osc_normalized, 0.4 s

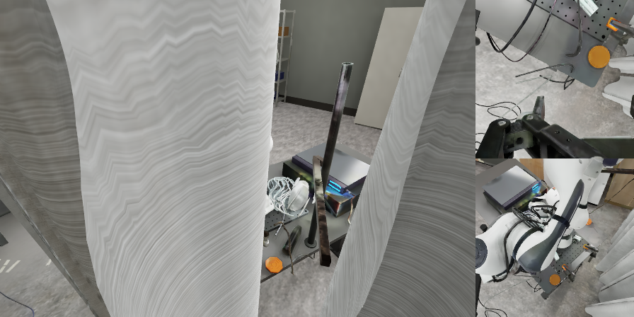R 80 -334 326, -6 23 -97, 88 47 6, 87. Camera 391 693 805, -41 -75 -52, -88 48 0

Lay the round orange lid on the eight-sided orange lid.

[0.276, 0.256, -0.605, -0.036, -0.013, 0.075, -1.00]
